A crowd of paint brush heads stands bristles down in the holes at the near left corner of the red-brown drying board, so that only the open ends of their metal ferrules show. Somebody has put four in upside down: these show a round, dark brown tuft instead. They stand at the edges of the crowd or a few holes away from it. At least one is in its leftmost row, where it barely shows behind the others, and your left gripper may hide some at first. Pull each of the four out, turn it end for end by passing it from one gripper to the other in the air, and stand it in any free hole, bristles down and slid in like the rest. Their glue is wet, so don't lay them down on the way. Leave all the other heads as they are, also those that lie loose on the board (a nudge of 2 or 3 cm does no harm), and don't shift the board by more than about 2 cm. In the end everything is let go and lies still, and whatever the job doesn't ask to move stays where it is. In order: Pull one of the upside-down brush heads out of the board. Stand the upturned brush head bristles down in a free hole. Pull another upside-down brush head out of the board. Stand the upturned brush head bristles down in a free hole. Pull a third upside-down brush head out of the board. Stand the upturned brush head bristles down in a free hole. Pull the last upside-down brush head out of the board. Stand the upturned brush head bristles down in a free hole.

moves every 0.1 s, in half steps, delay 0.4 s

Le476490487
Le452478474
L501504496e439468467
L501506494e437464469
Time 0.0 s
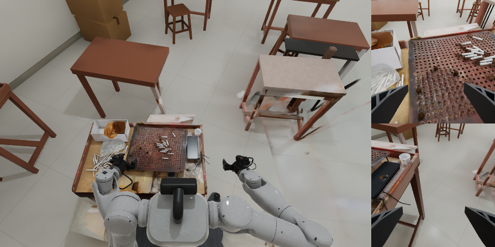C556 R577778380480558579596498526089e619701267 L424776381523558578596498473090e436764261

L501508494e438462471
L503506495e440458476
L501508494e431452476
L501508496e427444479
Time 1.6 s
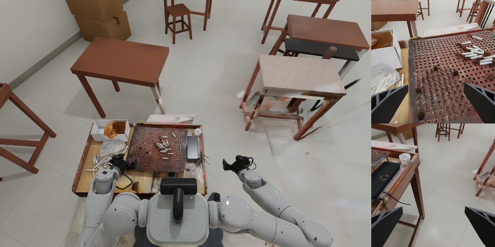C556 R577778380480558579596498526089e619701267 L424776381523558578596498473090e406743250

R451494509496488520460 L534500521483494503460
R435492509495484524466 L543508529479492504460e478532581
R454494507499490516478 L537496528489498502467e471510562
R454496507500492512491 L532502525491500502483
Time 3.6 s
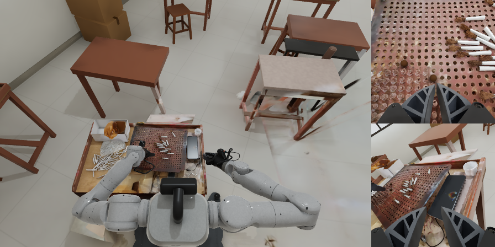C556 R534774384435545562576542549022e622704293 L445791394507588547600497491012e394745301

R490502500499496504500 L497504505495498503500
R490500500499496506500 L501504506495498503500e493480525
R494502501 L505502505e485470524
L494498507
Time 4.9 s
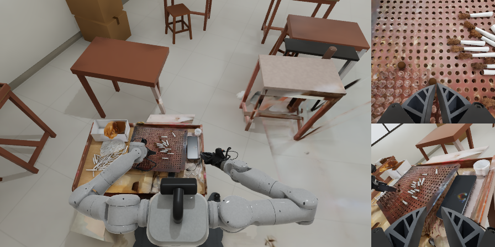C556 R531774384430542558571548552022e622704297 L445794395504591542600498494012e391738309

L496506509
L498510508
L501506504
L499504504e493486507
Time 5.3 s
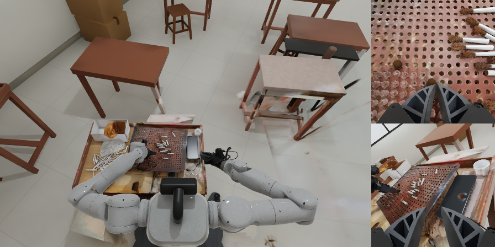C556 R531774384430542558571548552022e622704297 L446796396504591541600498494012e390736310

L499504504e492484509
L491500504502502500488
L491500502500500500488
L494500501
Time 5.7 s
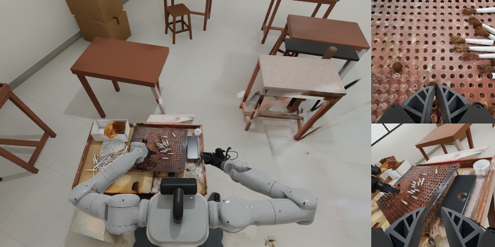C556 R531774384430542558571548552022e622704297 L446798397505591541600497494012e390736311

hold
hold
hold
hold
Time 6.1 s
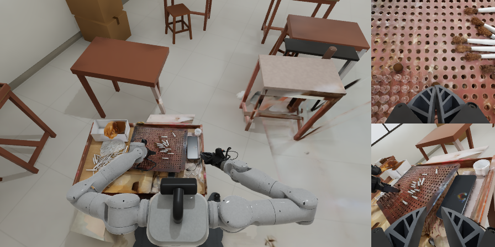C556 R531774384430542558571548552022e622704297 L445798397504591541600498494003e389734311

hold
R496498501499498504500 L500498502
R492496500499496506500 L500496502
R485494501498494508500 L499486504
R477494502498494510500 L501480504
R471494504498494512500 L501472504
R465494503498492512500 L501464506e490476508
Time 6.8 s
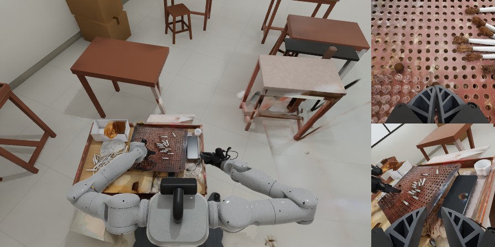C556 R530773384429541557570549552022e622705298 L445798397504591541600498494003e389734311

R463494503498492510500 L499462506e488472508
R462494505498492510500 L497462505
R462494505500492512500 L499462504
R462496505500492512500 L497462504
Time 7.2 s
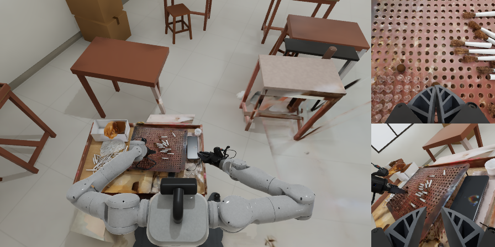C556 R524772385423536553563556554022e621705303 L445794397505591540600497494003e389733312

R463496503498492510500 L497458504
R462494505498492510500 L498454502
R462494505498492512500 L500462502502500490497e483464494
R463496503498492512500 L502472502502502482497e477460483
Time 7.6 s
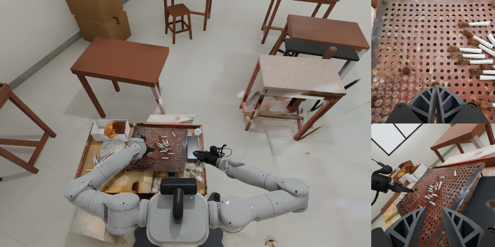C556 R517771386418530548556561556022e619706310 L445787398505591540600498494003e387729314

R463496503500492512500 L496480499499500473497
R462494505500494512500 L501484496497498465497
R462496505498494510500 L497490493497498465497
R463494503498492510500 L500492492497498465497
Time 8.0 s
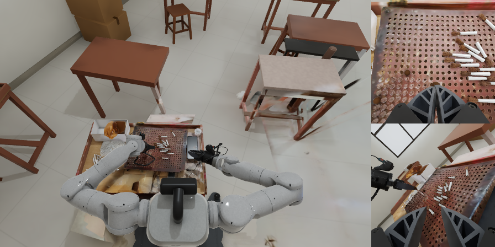C556 R510771386413524543548567558022e616708317 L446780398511591541599491493003e385724312

R463494503500492512500 L500494492497498465497
R462496505500492512500 L500494490495498464497
R462496505498492512500 L500498490495498466497
R462494505498492512500 L504498489497498465497
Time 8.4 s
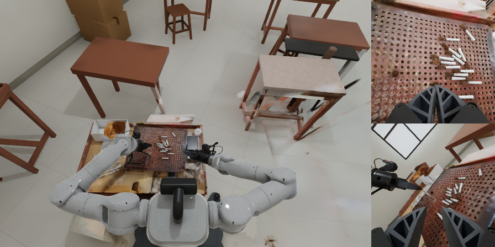C556 R503770387410519540541570558022e613710323 L448776397533586540594467493003e381718306

R463496503498492510500 L506498489497498465497
R463496503498494510500 L503502486495498466497
R462494505500494512500 L506502489495498464497
R462496505500492512500 L507504487495500464497
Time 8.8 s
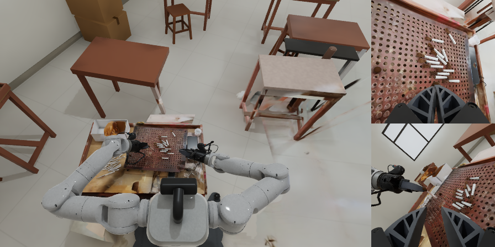C556 R496769387407512535531574559022e608714329 L450773396555574539581442494003e378713301

R462496505498492512500 L507508485495500464497
R463496503498492512500 L511508486495500464497
R465496501498492512500 L511508486497498467497
R469498502498494510500 L511508486496500471497
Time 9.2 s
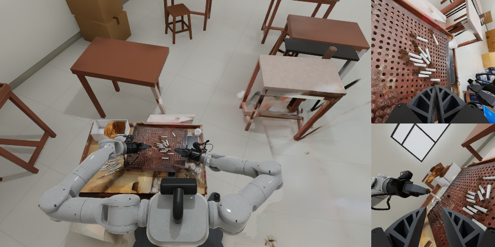C556 R489769388405505530523577559022e603717334 L453771394573557538562422496003e378712298

R477498503501496506500 L509510487496500479497
R481496502501496506500 L508508491496500479497
R483494503498496508500 L508506489498500479497
R484496501499496506500 L508508489498500481497
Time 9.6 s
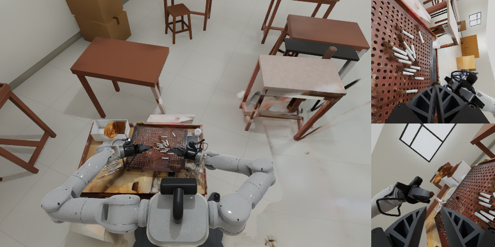C556 R481769389403497525512580559022e597722338 L456769392586535537538408498003e378715298

R488498500499496504500 L508508491497500485497
R490498500499496506500 L508506491496500479497
R489498502499498506500 L508504489498502471497
R492498500499498504500 L508510489497502477497
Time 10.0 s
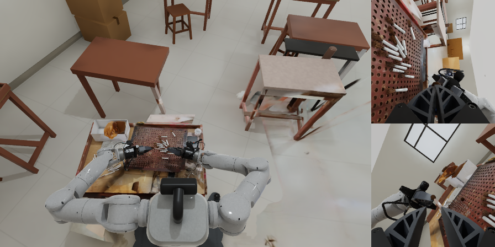C556 R478768389403493523508581559022e594724340 L457769392590523537525403499003e379719298

R496496499 L508510491498500481497
L506504493498500479497
R500496502 L504508493496500487497
R500496502 L503510495
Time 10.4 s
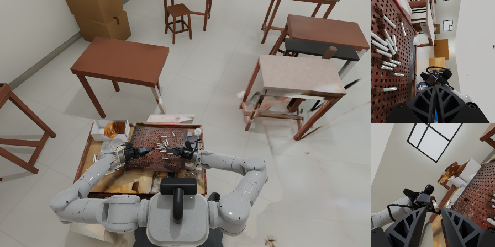C556 R476768389403490521504581558022e592726341 L458769390593507537507400500003e382725299

L501506496
L501504496
L501504496
L503504495
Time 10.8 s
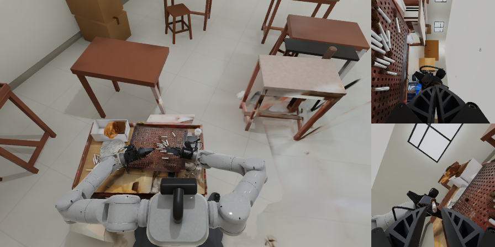C556 R476768389403490520504581558022e592726341 L459769390593498537498400501003e383729299

L503504496
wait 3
R492504498499500504500
R486506499
R486510497499502504500
R489504502
R490504500
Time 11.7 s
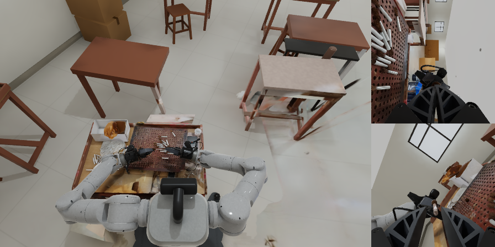C556 R475768389403489520503581558022e591727341 L459769390593499537498400501003e383729299

R489500502
R490502500
R494502501
R494502501
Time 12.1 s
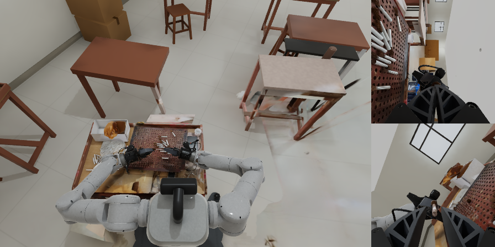C556 R473769389403487521501582558022e589729342 L459769390593499537498400501003e383729299

R492502500
R494502499498500500479
R498502500498500500479
R500502500500500498491
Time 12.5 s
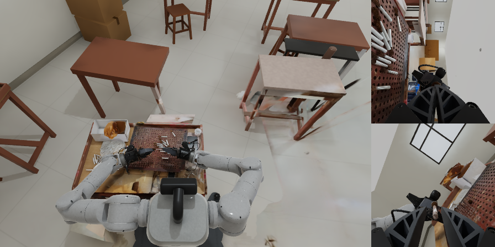C556 R471769389403487521502582558022e588729343 L459769390593499537498400501003e383729299

R498500498500500500495
R498500498500500500495
R500500498500500500495
hold
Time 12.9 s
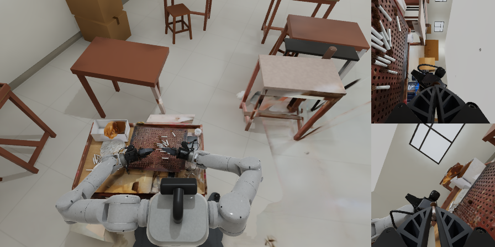C556 R470769389403487521502582557006e587729343 L459769390593498537498400501003e383729299

hold
hold
hold
L498500500500500500519
L498500500500500500519
L500500500500500500514
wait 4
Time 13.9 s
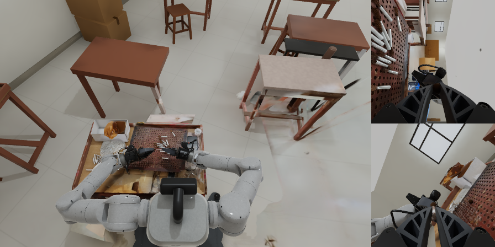C556 R470769389403487521502582558006e588729343 L459769390593499537498400501020e383729299

R506498501500500490495 L494498501502500511500
R510496502498500479495 L490500500502500519500
R518490500498500471495 L479498504502500529500
R525490497499498465495 L474498507503500535500
R531488500499498463495 L467496512505500538500
R534488503499500463495 L465500511503500537500
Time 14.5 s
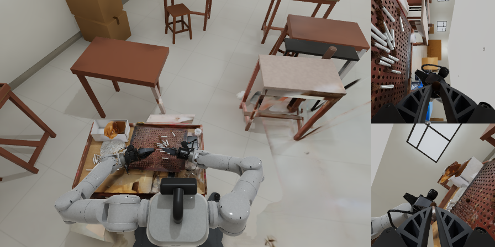C556 R471769389403493521506582557006e589726343 L459770389593503537503400501021e382727299

R535492501497500463495 L462502515505500538500
R534494503497498463495 L464504517505500538500
R532494504499498463495 L466508518505500538500
R529496506500500461495 L468508516505500538500
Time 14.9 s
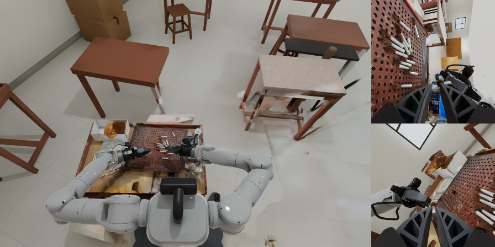C556 R476768390404518521527579556006e596715342 L453772390589527536529404500021e379718297

R528500504498500461495 L468512516505502538500
R525500505499498463495 L470512518505502538500
R524502505499498463495 L474514519505500538500
R522504504497498463495 L478514520505502536500
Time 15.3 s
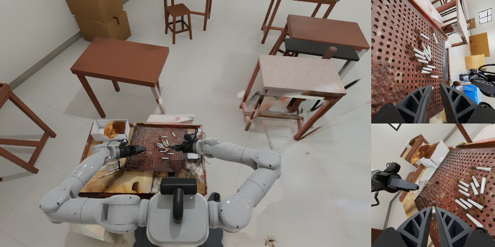C556 R484769391415548520551567554006e600703341 L445776393577552537557418498021e378712297

R520508504497498463495 L480516520505502536500
R519510508500498461495 L480518520505500538500
R519514508498498461495 L486520520505502538487
R517516507498498461495 L488522518503502535487
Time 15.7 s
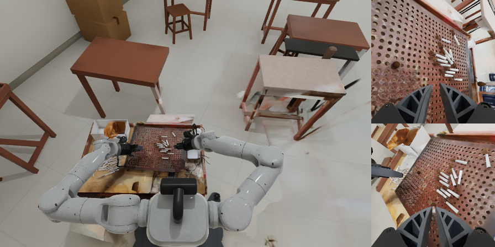C556 R490770392431570519567552553006e597695343 L438781396560571538577437497021e378711298

R513520507499500463495 L493524517503502533493
R507520506500498469495 L497520514502502529500
R505518503499498475495 L502516511502502521500
R502516502498500477495 L502512511502502519500
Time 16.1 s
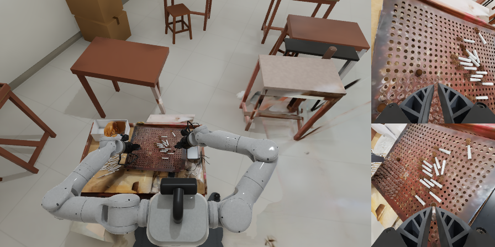C556 R495773394454587517579532553006e589689347 L433786400538584539592461496008e379715301

R498514502498500479495 L501512506502502521500
R496512501500498482495 L505510505503502517500
R498510502499498484495 L505508505502502513500e506502520
R498508500498498487495 L503506505500500510500e503496517
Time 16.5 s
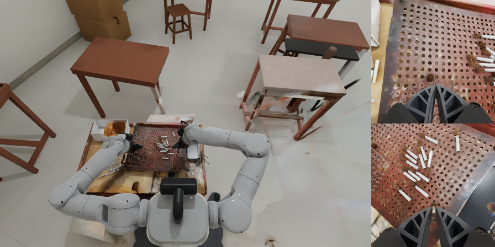C556 R497776395471594516584517552006e580685352 L431790402521589540598479495007e381720305

R498508502500500488495 L503502507502500513500
R498508502499500485495 L505502505502500513500
R494508499499500485495 L507504504502502513500
R496504501500500490495 L505502503501502506500
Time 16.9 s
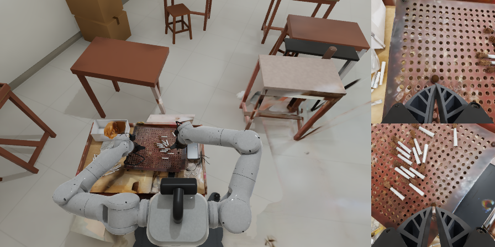C556 R496778395482597515584508553006e572683354 L431793402511591541599490494007e383722308

Re485492501 L506500501
hold
hold
hold
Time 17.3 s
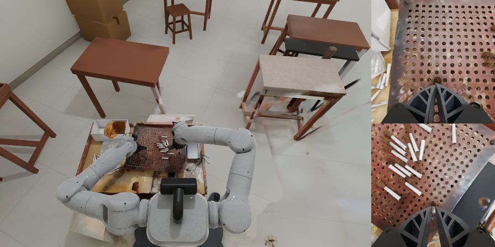C556 R496780395490598515585501552006e567682356 L431793403505591541600498494007e384723311

hold
R498504498504500503495 L500506502
R497506495505500505495 L500510502
R500512492 L501516504
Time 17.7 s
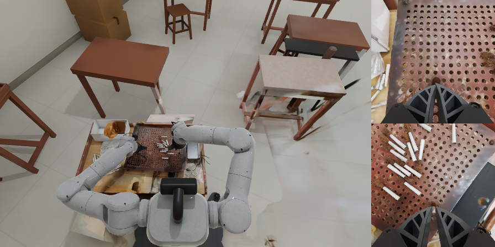C556 R496780395491599515585500553006e565682356 L431793403505591541600498494007e384724311

R501516496 L501520504
R500518498 L501520504
R500516498 L501520504
R500516498 L502516502e502494509
R500518498 L500512500e498490508
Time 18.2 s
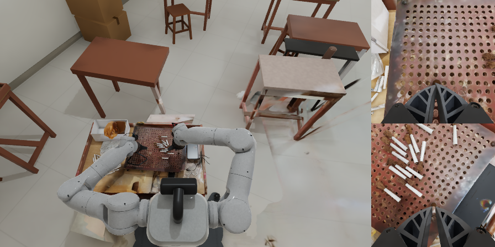C556 R495781395489598517585500553006e566682356 L431795404505591542600498494007e384724311

R500520498 L498502502
R500522498 L498500502
R500522500
R500522498
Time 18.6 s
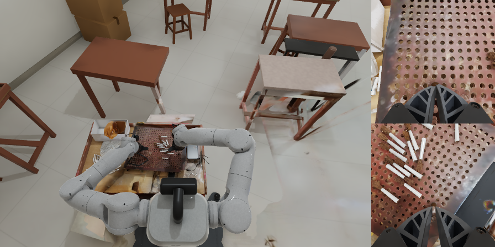C556 R496784395489598517585501553006e566684356 L432798405505591541600498493007e385725313

R500520498
R500520498
R500520500 L500500500500500502492
R500522498 L502500498500500502492e497488505
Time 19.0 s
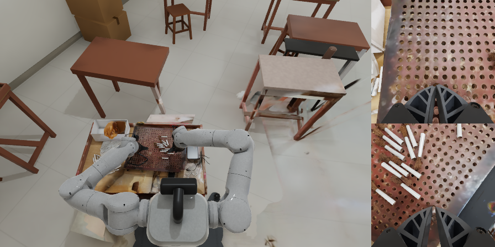C556 R495788395489598517585501553006e565687357 L431798405505591542600498494007e385724313

R500520498 Le497486505
R500516498
R500514500
R500510500
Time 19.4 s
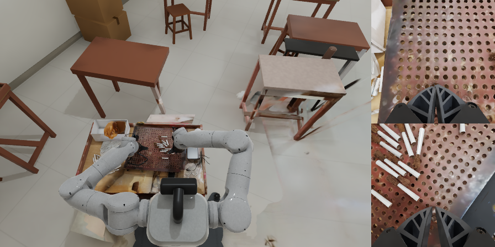C556 R495792395489598517585501553006e565689357 L431798405504591542600498494003e385724313

R502508498
R500510500
R500512498
R500512498
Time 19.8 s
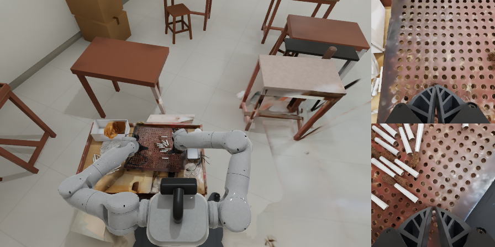C556 R495795395489598517585501553006e564690358 L432798405504591541600499493003e385723314

R500506498
hold
hold
hold
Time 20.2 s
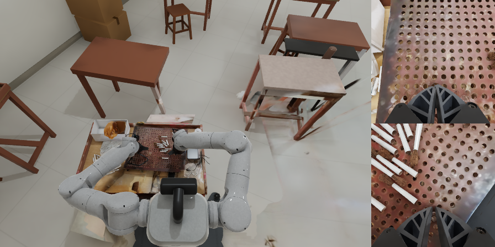C556 R496796395489598517585501553006e564691358 L432798405504591541600499493003e385723314

R500502500500498500514 L500498502
R500502500500498500511 L500496502
R502494498500500500508 L500488502
R500486500 L499480504
R500470500 L501470506
R500460500 L501466506
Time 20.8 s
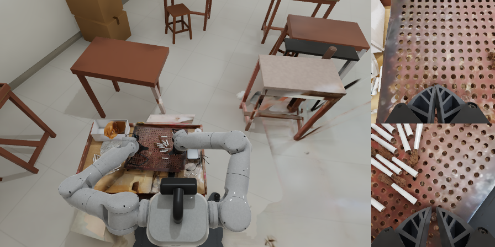C556 R495797395489598517585501553016e564691358 L432798405504591541600499494003e385722314

R498462502500500508505 L501464506
R496472501501500516505 L499464504
R496476499501500525500 L499462504
R495474497502500531500 L501462504
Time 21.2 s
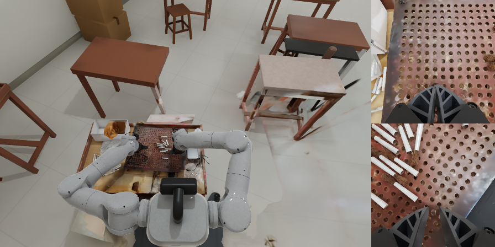C556 R496792394489598517585501553016e566690357 L432794405504591541600499494003e384721314

R495474497502500533500 L501456504
R495478495502500531500 L501452504e493474503
R493480494502500531500 L506456501502500490497e489470492
R491478492502500533500 L506462499502500482497
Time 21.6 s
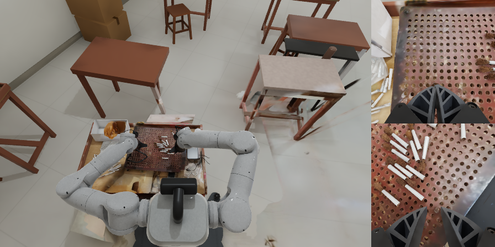C556 R494787395473595518584514553021e574689355 L432787405504591541600499494003e384719314

R491478492500500533500 L511472494500498471497
R489480492500500533500 L516476491499498463497
R487482493502500533500 L515484487497498463497
R489482492502500531500 L513490486495498462497
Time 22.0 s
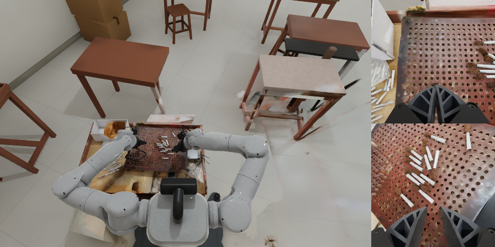C556 R493783394455587519579529554021e585691351 L433780405508591541600494493003e382715313

R488482489502500531500 L517492485495498462497
R486482491502500533500 L517492485497498463497
R488484489500500533500 L520494484497498463497
R487486491500502531500 L516498483497498465497
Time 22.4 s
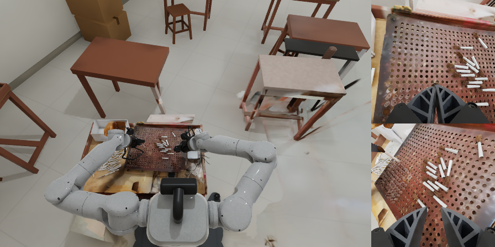C556 R490778392434572520569548554021e594696345 L439775403535585540593465494003e379711307

R487486495502502531500 L518498481495498464497
R485486493502500531500 L518502481495500464497
R487488495502500531500 L520502482495498462497
R485488495502500533500 L518504481495498464497
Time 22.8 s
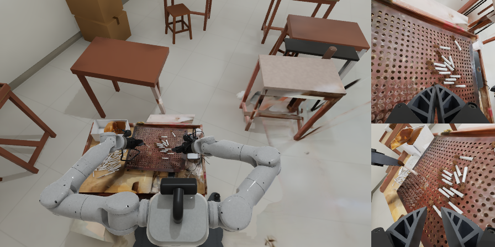C556 R486775391420557520557561555021e598701342 L443772400555574539582443495003e378709302

R485490495502500531500 L520504480495500464497
R485492495502500531500 L522502482495500462497
R481492494502500531500 L522506480495500462497
R480494496500500531500 L522508480495500464497
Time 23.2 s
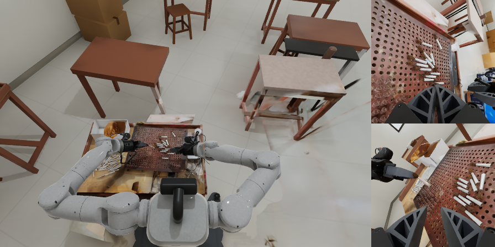C556 R482771389408533521539573556021e599708340 L449770397575555538560420497003e378709300

R482494496500500529500 L522508480497500467497
R486498499501500525500 L520506484498500471497
R490500500500500520500 L515508485497500477497
R494500501500500510500 L510508492498500489497
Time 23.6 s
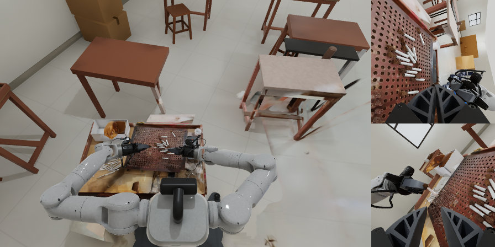C556 R479769388403512521522580556021e597716340 L454769393587533537536407498003e378712300

R496500501501500506500 L508508491498500489497
R496496501502500509500 L507502493499500484497
R496498499502500511500e493522494 L510506492498500481497
R498498502500500510500 L510506492497500483497
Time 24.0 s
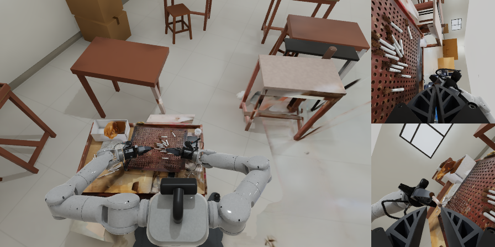C556 R477769388402499521511582556021e594722341 L457769391591519537521402499003e379715301

L508508491498502491497
L506506491498502487497
L507502493498500479497
L507508493496500487497
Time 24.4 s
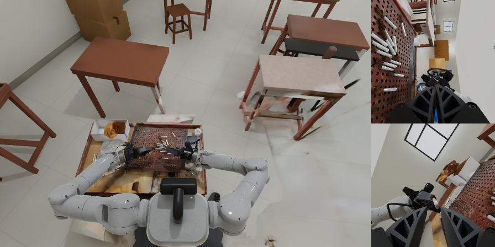C556 R476768388403492521506582557021e593725341 L458768391592507537508400500003e380719302

L505508495
L500504498
L500504498
L500504498
